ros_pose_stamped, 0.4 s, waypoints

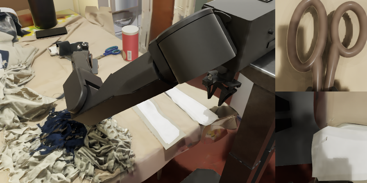R 95 -86 110, 2 25 -97, 100 -6 0, 44. L 602 135 43, 47 -34 -82, -59 -81 0, 16. Camera -284 582 735, 60 -49 -63, -64 -77 0
right_pose: {position: {x: 0.0946, y: -0.0858, z: 0.1097}, orientation: {x: -0.722, y: -0.679, z: -0.095, w: 0.087}}
right_gripper: {position: 0.0440}
left_pose: {position: {x: 0.6019, y: 0.1347, z: 0.0430}, orientation: {x: 0.905, y: -0.297, z: 0.289, w: 0.093}}
left_gripper: {position: 0.0158}

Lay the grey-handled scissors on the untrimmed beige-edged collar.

right_pose: {position: {x: 0.0946, y: -0.0858, z: 0.1097}, orientation: {x: -0.721, y: -0.680, z: -0.095, w: 0.087}}
right_gripper: {position: 0.0446}
left_pose: {position: {x: 0.4470, y: 0.0656, z: 0.0606}, orientation: {x: 0.908, y: -0.259, z: 0.316, w: 0.093}}
left_gripper: {position: 0.0000}
